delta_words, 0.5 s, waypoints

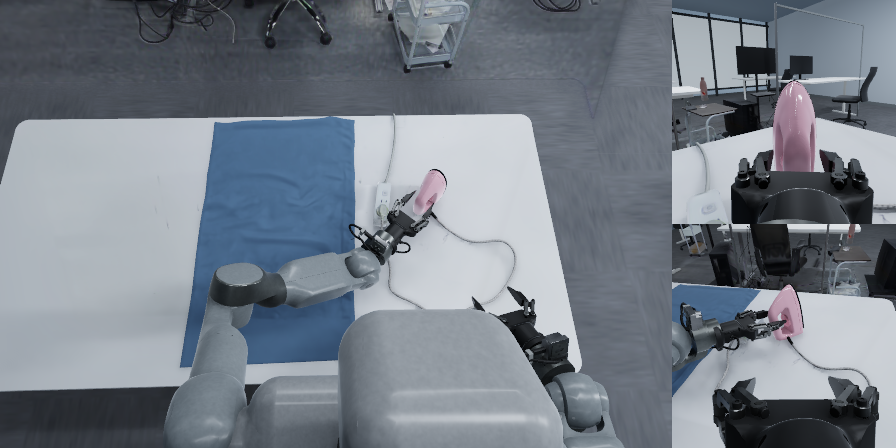R 377 1083 272, -24 58 78, 96 2 27, 89. L 263 1204 567, 62 14 77, 78 1 -62, 60. Camera 1287, 2 93 38, 100 -2 0

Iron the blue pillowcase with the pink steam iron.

L away 2 tipaway 0 close 3
